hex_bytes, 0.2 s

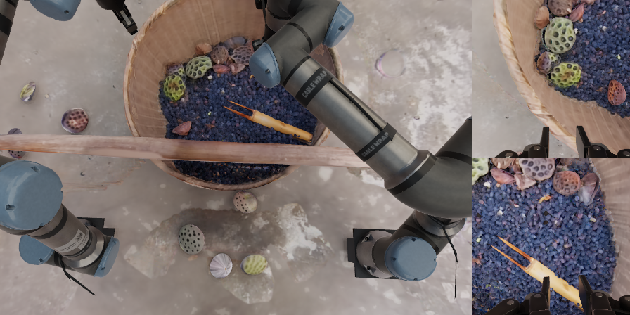R 88 810 488, 0 100 0, 97 0 22, 32. L -319 745 553, 1 100 3, 55 2 -83, 29. Camera 1307, -3 97 23, 100 3 0

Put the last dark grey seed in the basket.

done
